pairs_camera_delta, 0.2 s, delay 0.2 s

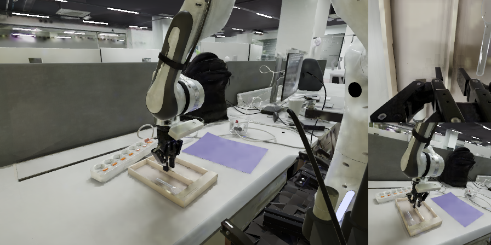R -55 160 708, 3 95 30, -66 24 -71, 28. Camera 407, 0 -95 -31

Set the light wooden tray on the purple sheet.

position x=-9 y=+12 z=+9 rotation rx=+0.4 ry=-0.4 rz=+1.5 grip=+1
